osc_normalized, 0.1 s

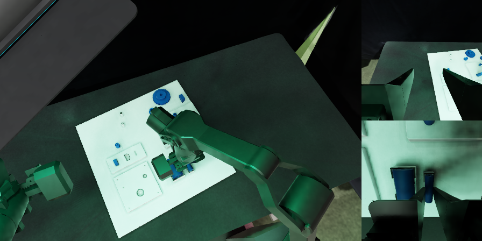R 323 -84 39, -1 -1 -100, 12 -99 1, 11. L 353 243 282, 75 -1 -66, 0 -100 1, 50. Camera 131 -8 757, 41 -14 -90, -36 -93 -2

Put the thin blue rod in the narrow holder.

[-0.001, 0.000, -0.003, 0.000, 0.000, 0.000, 1.00, 0.000, 0.000, 0.000, 0.000, 0.000, 0.000, -0.16]
